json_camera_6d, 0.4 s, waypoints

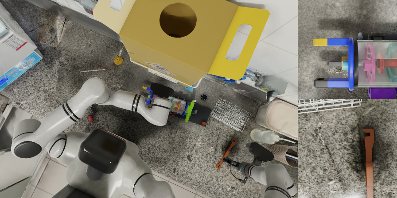R 397 320 841, -5 18 98, 82 56 -6, 28. L 35 67 867, 0 10 99, 94 33 -3, 23. Camera 933, 0 -11 -99
{"right": {"position": [0.397, 0.320, 0.841], "rotation": [0.566, -0.805, 0.178, 0.823, 0.564, -0.063], "gripper": 0.028}, "left": {"position": [0.035, 0.067, 0.867], "rotation": [0.332, -0.938, 0.097, 0.943, 0.331, -0.029], "gripper": 0.023}}

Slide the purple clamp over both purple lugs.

{"right": {"position": [0.397, 0.320, 0.841], "rotation": [0.565, -0.806, 0.178, 0.823, 0.564, -0.062], "gripper": 0.028}, "left": {"position": [0.052, 0.074, 0.866], "rotation": [0.335, -0.937, 0.097, 0.942, 0.332, -0.041], "gripper": 0.000}}
